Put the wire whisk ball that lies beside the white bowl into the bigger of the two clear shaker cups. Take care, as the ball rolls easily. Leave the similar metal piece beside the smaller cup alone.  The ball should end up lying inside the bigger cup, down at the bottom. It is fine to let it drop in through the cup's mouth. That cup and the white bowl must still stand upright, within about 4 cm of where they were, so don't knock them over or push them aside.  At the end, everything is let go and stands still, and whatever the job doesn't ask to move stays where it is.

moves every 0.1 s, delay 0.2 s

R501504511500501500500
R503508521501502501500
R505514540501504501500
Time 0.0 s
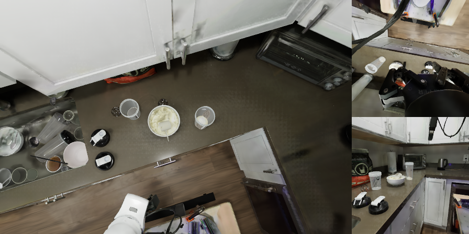C578 R474704217503598518412511455088e522650098

R509520556501505502500
R512526572502507501500
R514529582502507501500
R514530588501507501500
R513529592501507501500
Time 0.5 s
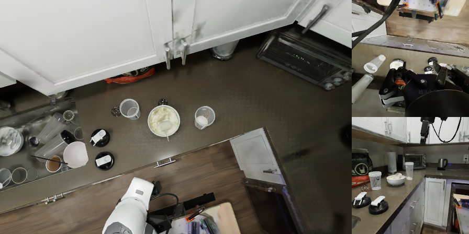C578 R475712234500598521409509460088e518645109

R513529594501507500500
R513530595501507500500
R512531595501507500500
R512532595502507500500
R512533595502507501500
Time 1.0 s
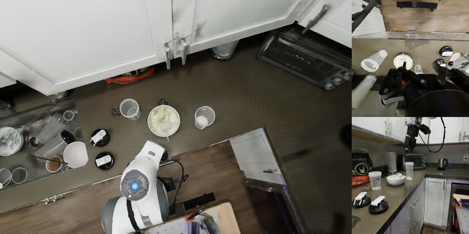C578 R480724263499597522405506469088e510637134

R512535595502507501500
R511537594502508502500
R510538594502508502500
R508541592502508503500
R508543592503509504500
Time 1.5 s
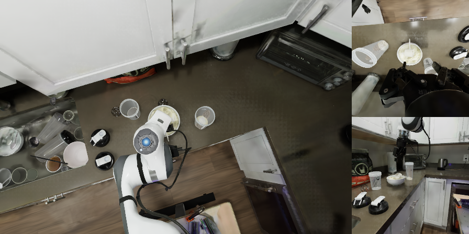C578 R484737293500597525403506477088e504640164

R506543583503508504500
R506541575503507503500
R504535561502506502500
R502529550502504502500
R501519537501503502500
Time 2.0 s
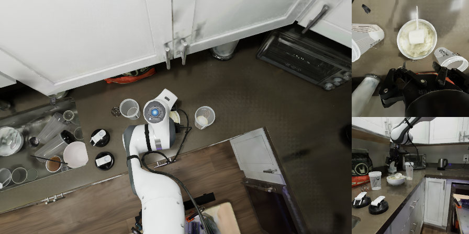C578 R487754317499596527401503485088e500650187

R501512528501502502500
R500505520
R500500515
R499497511
R500496509
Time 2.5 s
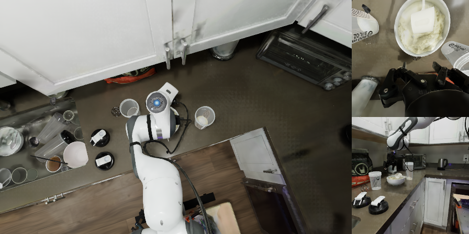C578 R488761325499596527401503487088e499657196

R500497508
R500498507
R500499506
R500500504
R499500502
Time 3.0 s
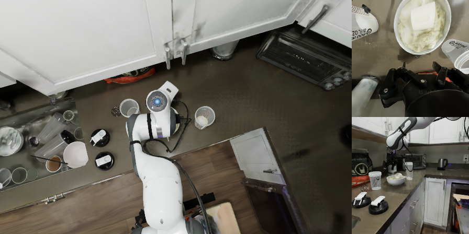C578 R488760327499596528401502488088e499658197

hold
hold
hold
R500500498
R501500498
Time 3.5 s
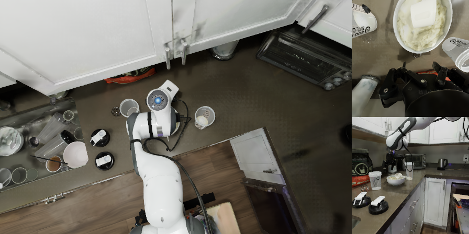C578 R487760328498596528401502488088e500658198

hold
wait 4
R498514502
R497528505499500499500
R497532506
R498538509497500498500
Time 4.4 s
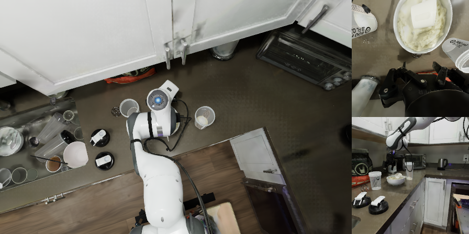C578 R487762327498596527401502487088e499660199

R498536512496501498500
R498533513495501497500
R498528512495501497500
R499523511495501497500
R499518510495501497500
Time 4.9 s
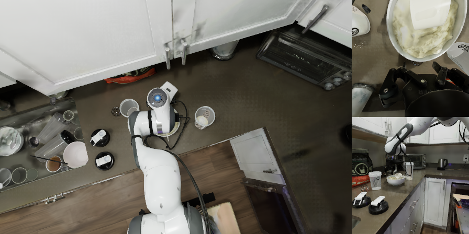C578 R487775328499598520401502487088e498666205

R500515508495501497500
R500513508496501497500
R501510507498501497500
R501510507498501497500
R502511506497501496500
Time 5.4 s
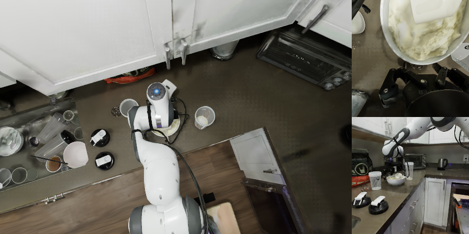C578 R486780329500599513401502486088e498672209

R502509506498501496500
R502508506499501496500
R502507506499501496500
R503505505500501496500
R503503504500501496500
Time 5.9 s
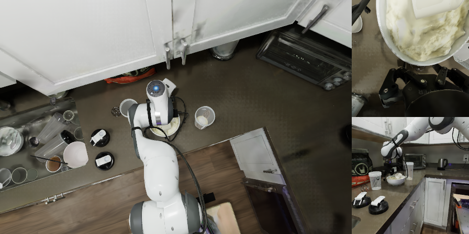C578 R486782329501600510401502486088e497675211

R503502504500501497460
R503502503500501497460
R503502504501501497460
R503502503501501497460
R503502502501502497460
